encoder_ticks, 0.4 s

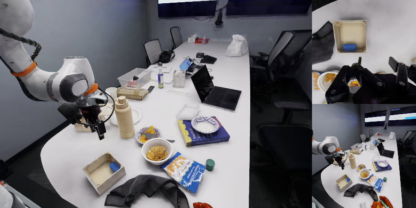R joints 9 5 0 -157 -2 160 29, 378 63 172, -5 -1 -100, 32 95 -3, 73. Camera 27 -415 645, 76 38 -53, 42 -91 -5
2147,2103,2052,263,2021,3868,2383,73

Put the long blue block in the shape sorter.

2097,2070,2014,180,2028,3949,2281,72
